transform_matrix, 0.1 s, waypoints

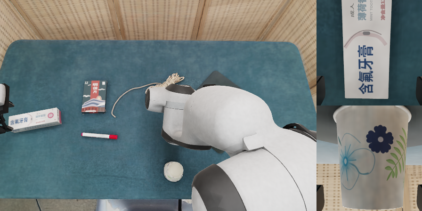R 545 -277 77, 13 -91 -40, 99 14 0, 85. L 460 525 106, -1 0 -100, -97 -23 1, 85. Camera 233 -21 857, 36 1 -93, 3 -100 0
right matrix: -0.060 0.990 0.130 0.545 0.391 0.143 -0.909 -0.277 -0.918 -0.003 -0.396 0.077; gripper: 0.085
left matrix: 0.226 -0.974 -0.005 0.460 -0.974 -0.226 -0.003 0.525 0.001 0.006 -1.000 0.106; gripper: 0.085

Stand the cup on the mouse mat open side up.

right matrix: -0.057 0.990 0.131 0.547 0.386 0.143 -0.912 -0.283 -0.921 -0.001 -0.390 0.073; gripper: 0.070
left matrix: 0.219 -0.976 -0.006 0.460 -0.976 -0.219 -0.006 0.525 0.005 0.007 -1.000 0.106
